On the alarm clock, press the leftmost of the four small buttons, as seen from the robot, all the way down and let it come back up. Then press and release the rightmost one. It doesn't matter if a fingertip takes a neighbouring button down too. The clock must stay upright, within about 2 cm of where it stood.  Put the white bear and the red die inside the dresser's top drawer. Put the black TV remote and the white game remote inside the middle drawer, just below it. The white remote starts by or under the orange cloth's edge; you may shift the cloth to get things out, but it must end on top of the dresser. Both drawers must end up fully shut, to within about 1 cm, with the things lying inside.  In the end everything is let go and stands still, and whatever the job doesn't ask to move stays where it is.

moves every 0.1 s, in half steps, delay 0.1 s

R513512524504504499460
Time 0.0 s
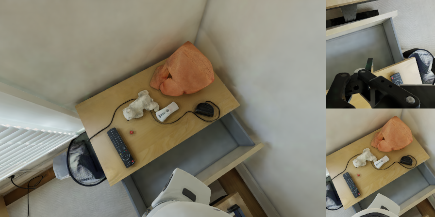C574 R494603207485594470405478479089e551524119

R527524547505508497460
R540534571509512494460
R551542583511512494460
R554544587510512492460
R554544587510512492460
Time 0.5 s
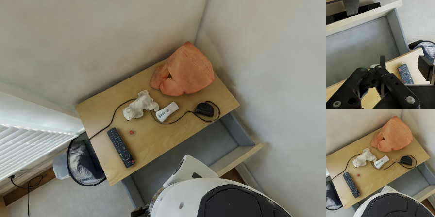C574 R498607216485596475403480484050e549524122

R552542587512510491460
R552538589512510491466
R552536589513510493475
R553536591513510493486
R553536591512510491500
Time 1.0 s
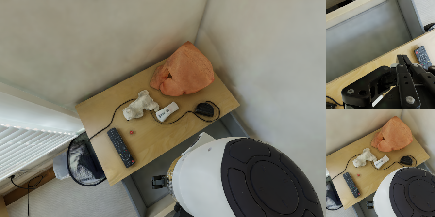C574 R506615230486598483402485492002e546522129

R554536590510508492500
R553536591510508492500
R553536593510510492500
R555536592512510491500
R555536592512510491500
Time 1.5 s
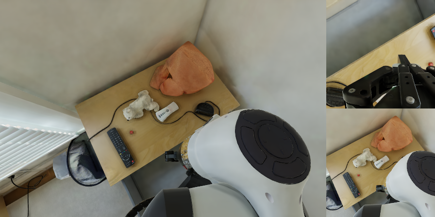C574 R515622245488599490401488499000e543522138

R555536592510510490500
R555536592510510490500
R553538595510510490500
R553538595512512489500
R553540593512512489500
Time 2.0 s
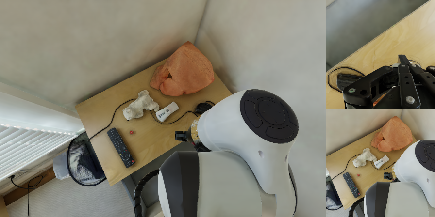C574 R523629260491600498401492506000e540523148

R554542590510512490500
R554544589510514490500
R553546591510514490500
R550548589510516490500
R550552589512516491500
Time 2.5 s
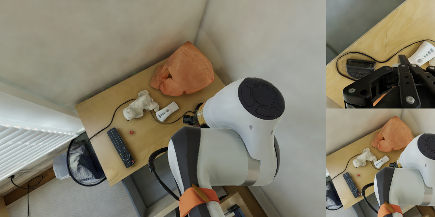C574 R532637275496600505401495513000e537526160

R548554588510514492500
R547556584508512492500
R545558582507510494500
R543560585505510497500
R541562583505510497500
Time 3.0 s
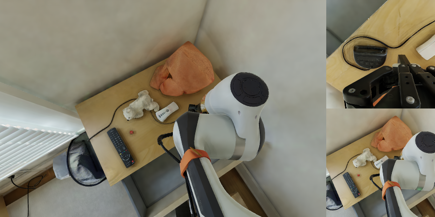C574 R540648288501599511402499519000e535532173

R541564583506508499500
R538566580506508499500
R535562574506506499500
R526550562506504499500
R520542555
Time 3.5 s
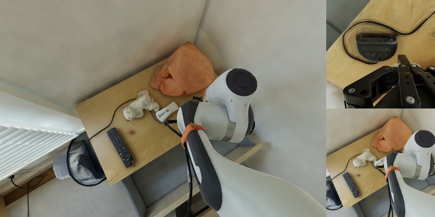C574 R547659299504599513403500525000e534540185

R516532546
R515526540504500501500
R512522534
R511518530
R508516527
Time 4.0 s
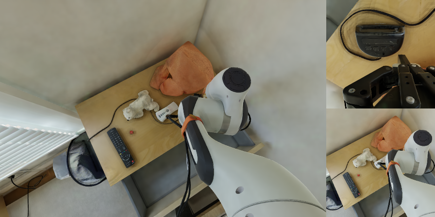C574 R550666305505599515404501527000e533545191

R507514525504498501500
R506514525
R505516523
R504512520
R504508518
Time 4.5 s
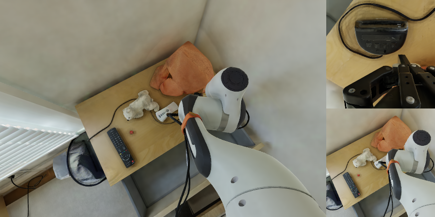C574 R551668307506599516404502527000e533548194

R501504514
R501502512
R500500510
R500500510
R500500508
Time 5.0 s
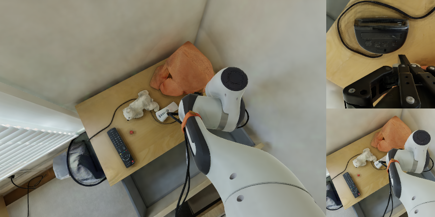C574 R551669308506599516404501527000e533549195

R501502506
hold
hold
hold
hold
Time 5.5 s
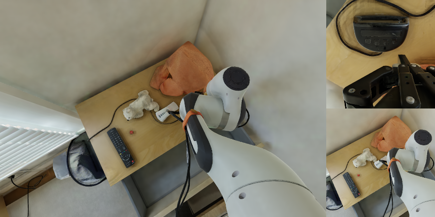C574 R551669309505598517404500526000e534549195

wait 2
R505508493
R507514486
R510520481
R509522477
R508522480
R502522483
R501520485
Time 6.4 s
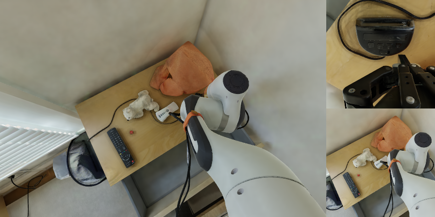C574 R553672308505598517404500526000e534550196

R499520488
R499516488
R500512490
R500506490
R500502490
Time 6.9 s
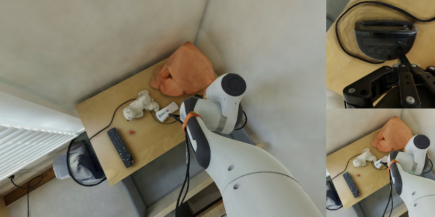C574 R553675308505598517404500526000e534551197

R500500490
R500500490
R500500490
R500500490
R498496492
R499494494
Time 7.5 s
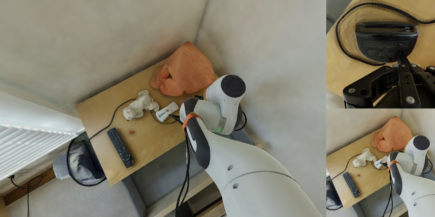C574 R553676307505598517404501526000e534551197

R497492497
R499492496
R499494496
R499498496
hold
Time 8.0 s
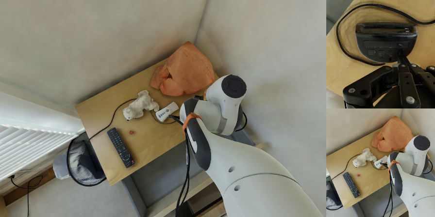C574 R553675307505598517404500526000e534551196

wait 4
R501502504
R501504506
R501508506
R501512506
R501516506
R501522506
R501526506
R504528507
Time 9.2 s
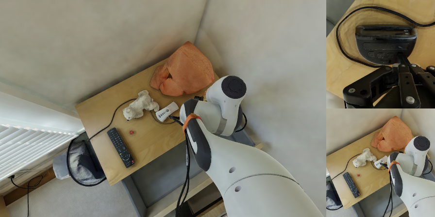C574 R552676306504599516404500526000e534550196

R504522507
R504518509
R502514510
R502512510
R502512510
R502512510
R502512510
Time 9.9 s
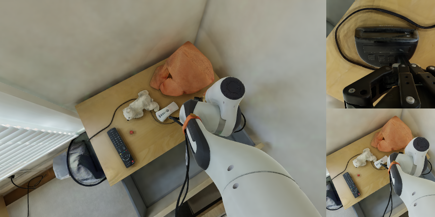C574 R552678306504599516404500526000e534551197

R502512508
R502510508
R501510506
R501510506
R501510504
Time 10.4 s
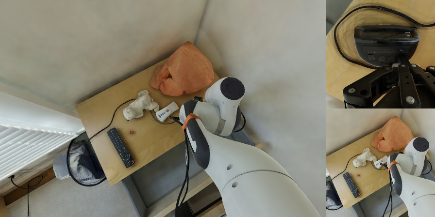C574 R553678307505598517404500526000e534552197

R500510502
R500510502
R502492502
R504474501
R521460493
R540444485
R558448473
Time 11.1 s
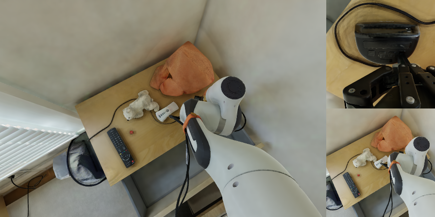C574 R554677308505598518404500526000e535551197

R562454464
R545466462
R526484462
R511498467
R500504471
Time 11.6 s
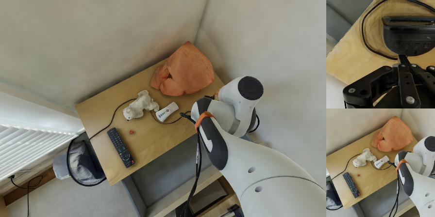C574 R564674306506598518404501527000e538550196

R497506478
R497506484
R497506488
R498506492
R499506494
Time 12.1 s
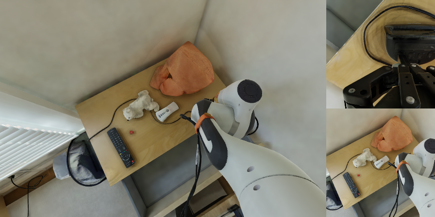C574 R564677303505599516404500526000e538550196

R499504494
R499506494
R498508492
R498512490
R498512490
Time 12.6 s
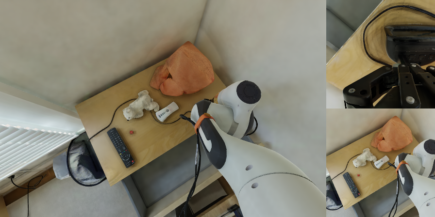C574 R564678304505598517404500526000e538550197

R498512490
R497512488
R497512488
R497512488
R497512488
R497512488
R497512488
R480476494495500503540
R463440500491502504540
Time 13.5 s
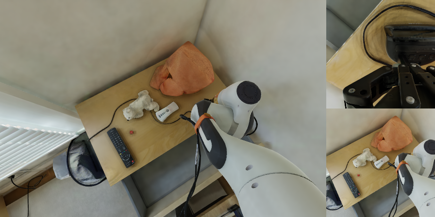C574 R564678304505598517404500526002e538550196

R422414501483506506540
R388392502477510507540
R381396497475512506540
R394408494476512501540
R414432490481516498540
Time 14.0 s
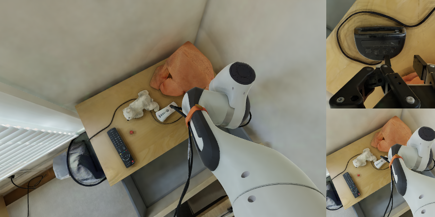C574 R547667306498600508404496528046e535549195

R425448492485520495537
R426462491489524494528
R423468492490528492519
R419476493492530492509
R419482495494530491500
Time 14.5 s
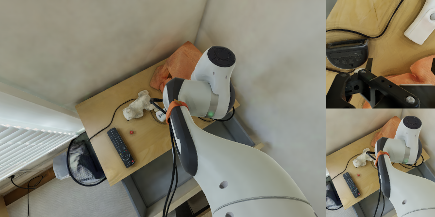C574 R529660306496600502407495538088e530548194

R420486497496530491500
R421488497496530491500
R422488499496532491500
R420488499496532491500
R420486499496532491500
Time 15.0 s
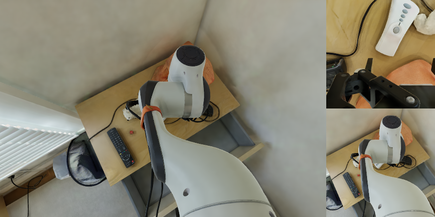C574 R510660306495600502415495552088e523550193

R418486501496532491500
R420486501496532491500
R419486503496532491500
R419486503496532491500
R419488503496532491500
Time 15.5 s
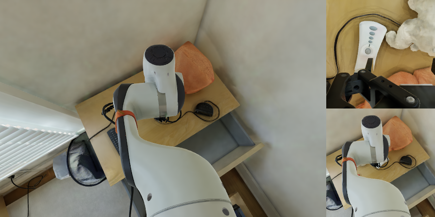C574 R492659306496600501424496565088e517553194

R421492505496532491500
R428496507496530491500
R446496508498526490500
R459502509498520492500
R469504509498516492500
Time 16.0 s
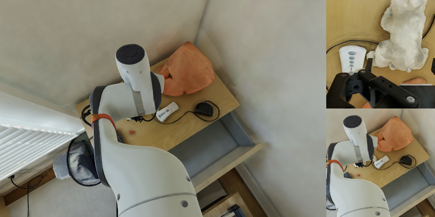C574 R476661306497600501434497575088e511559196

R475504507496512493500
R479502505496510493500
R480498504499510494500
R480496502499510494500
R485492499499510494500
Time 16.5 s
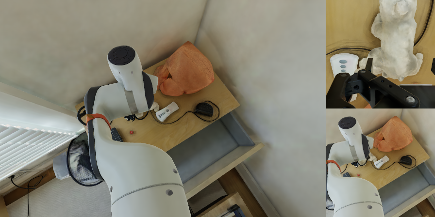C574 R471664308498600501436498577088e508563198

R485492499497508495500
R487494499497508495500
R488494501497508495500
R491492498497508495500
R493490497497508495500
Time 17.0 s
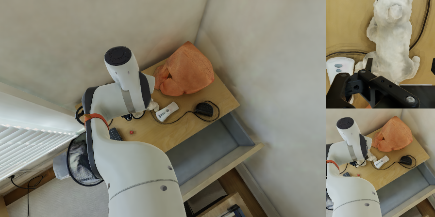C574 R469666309498600501437498578088e507566199

R497488495499508494500
R499484494499508494500
R498484492499508494500
R499484494499508494500
R501484494499506496500
